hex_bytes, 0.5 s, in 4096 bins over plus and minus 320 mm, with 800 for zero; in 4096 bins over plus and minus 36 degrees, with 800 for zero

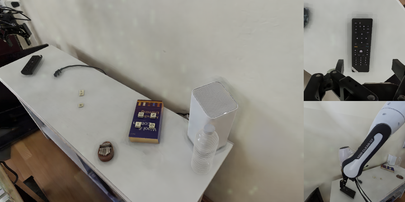R -682 457 903, 1 100 0, -100 1 -6, 83. Camera 595, -3 70 72, 100 5 0

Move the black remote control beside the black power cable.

7FE7FD801800800800000
